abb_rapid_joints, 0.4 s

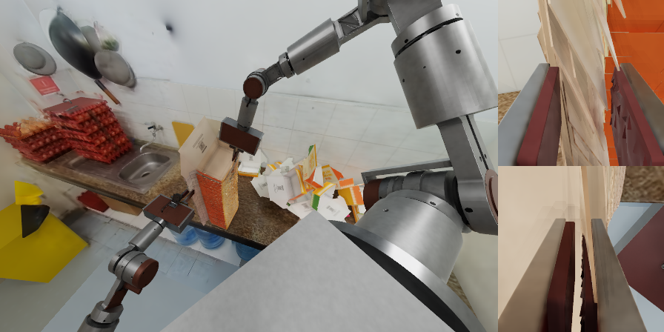R joints 41 77 -59 -89 143 41 92, 505 -292 507, 20 16 -97, -80 -54 -25, 2. L joints -99 -96 144 -99 -5 28 10, 535 -80 400, 56 -82 -16, -83 -54 -15, 16. Torso joints 329. Base. Head -36 43. Camera 49 -36 951, 59 -43 -68, -58 -81 1
T_ROB_R: MoveAbsJ [41.1,77.3,-59.3,-88.9,142.7,41.3,91.8], vmax, fine, tool0;
T_ROB_R: g_MoveTo 2.3;
T_ROB_L: MoveAbsJ [-98.6,-95.8,143.5,-99.3,-5.4,28.3,10.5], vmax, fine, tool0;
T_ROB_L: g_MoveTo 16.0;
Set_torso [329.2];
Set_base [0.0,0.0,0.0];
Set_head [-35.6,43.0];

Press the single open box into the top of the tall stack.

T_ROB_R: MoveAbsJ [40.9,77.3,-59.2,-88.8,142.6,41.2,91.8], vmax, fine, tool0;
T_ROB_R: g_MoveTo 22.6;
T_ROB_L: g_MoveTo 14.3;
Set_base [-0.1,-0.1,0.0];
Set_head [-35.5,43.0];
